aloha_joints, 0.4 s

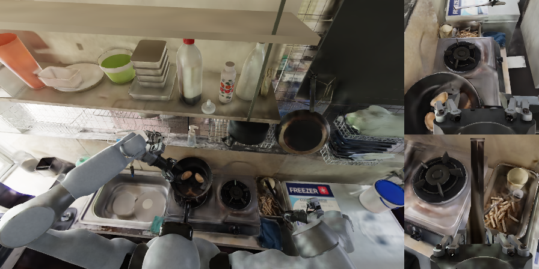R joints -66 -65 -29 107 110 7 -58, 298 -503 425, 41 25 -88, 38 -92 -9, 37. L joints 68 55 -55 -104 -96 21 64, 365 57 614, 3 -59 -81, -100 -3 -1, 70. Camera -56 -66 1383, 68 4 -73, 8 -100 2
[1.190, 0.963, -0.963, -1.820, -1.683, 0.375, 1.124, 0.78, -1.143, -1.142, -0.510, 1.863, 1.928, 0.127, -1.010, 0.42]

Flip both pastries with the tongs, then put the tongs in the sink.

[1.188, 0.967, -0.956, -1.820, -1.688, 0.368, 1.125, 0.78, -1.106, -1.192, -0.421, 1.923, 1.879, 0.190, -1.067, 0.00]
